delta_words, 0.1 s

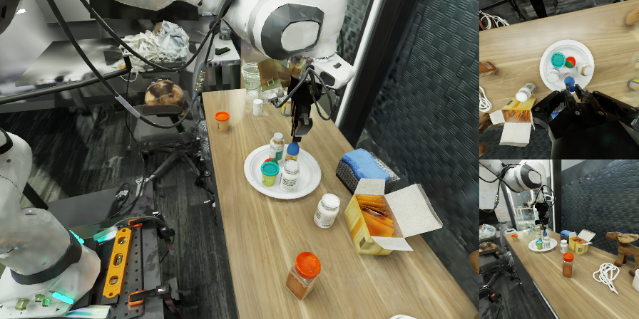R 143 406 510, 0 100 1, -1 -1 100, 15. Camera 549, 0 69 72, 100 0 0

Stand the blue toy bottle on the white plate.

R left 2 down 2 away 2 tipnear 1 close 15
